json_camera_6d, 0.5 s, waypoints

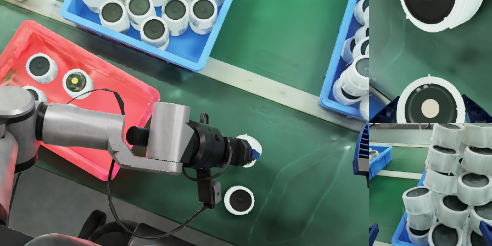R 390 18 818, 7 -89 44, 99 10 3, 102. L 130 70 986, 58 15 80, -81 -5 59, 62. Camera 1047, 0 -16 -99
{"right": {"position": [0.390, 0.018, 0.818], "rotation": [0.072, -0.437, -0.896, 0.995, 0.096, 0.033], "gripper": 0.102}, "left": {"position": [0.130, 0.070, 0.986], "rotation": [-0.131, 0.987, -0.094, -0.806, -0.051, 0.589], "gripper": 0.062}}

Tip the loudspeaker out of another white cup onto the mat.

{"right": {"position": [0.390, 0.018, 0.818], "rotation": [0.072, -0.437, -0.896, 0.995, 0.096, 0.033], "gripper": 0.102}, "left": {"position": [0.156, 0.076, 1.003], "rotation": [-0.740, 0.453, 0.496, -0.303, -0.884, 0.355], "gripper": 0.046}}
